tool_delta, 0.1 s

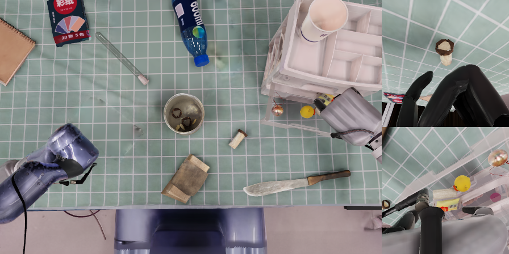R 325 672 113, 10 96 25, -75 -10 66, 56, tips 0 89 128, -11 134 147, -13 78 80, -33 85 79, -50 86 72. L -446 746 -18, -21 85 48, -90 3 -43, 42, tips 15 91 123, 35 128 145, 29 86 80, 43 86 70, 61 88 61. Camera 801, -2 99 11, 100 2 0

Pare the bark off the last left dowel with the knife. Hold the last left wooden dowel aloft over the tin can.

R500497468500502506508t500501499i500500500 L500500500500500500507t500500500i500499500
